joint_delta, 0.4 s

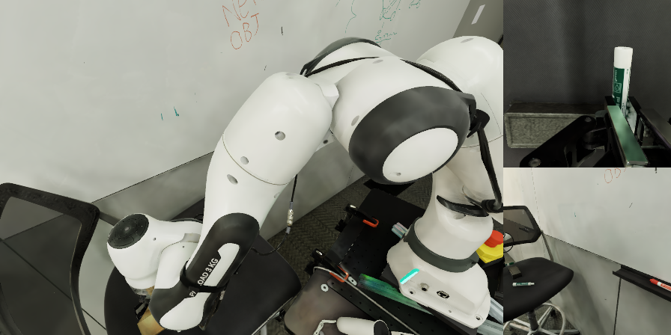R joints 53 46 -4 -103 3 150 58, 413 490 -52, 1 1 -100, 18 98 1, 16. Camera 93 528 653, 51 -55 -67, -74 -68 0

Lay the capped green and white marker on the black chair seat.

R507498497519501475511484
